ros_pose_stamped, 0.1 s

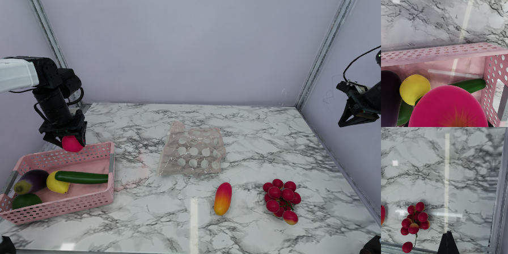R 334 -443 238, 23 20 -95, 0 -98 -20, 0. L 329 365 140, -3 0 -100, 18 -98 -1, 56. Camera -89 2 574, 76 -1 -65, 0 -100 2
right_pose: {position: {x: 0.3337, y: -0.4426, z: 0.2376}, orientation: {x: -0.988, y: 0.011, z: -0.117, w: 0.102}}
right_gripper: {position: 0.0000}
left_pose: {position: {x: 0.3294, y: 0.3654, z: 0.1402}, orientation: {x: -0.996, y: -0.092, z: 0.014, w: 0.002}}
left_gripper: {position: 0.0560}

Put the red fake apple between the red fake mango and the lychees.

right_pose: {position: {x: 0.3338, y: -0.4427, z: 0.2379}, orientation: {x: -0.988, y: 0.011, z: -0.117, w: 0.102}}
left_pose: {position: {x: 0.3262, y: 0.3652, z: 0.1483}, orientation: {x: -0.996, y: -0.092, z: 0.009, w: 0.004}}
left_gripper: {position: 0.0499}
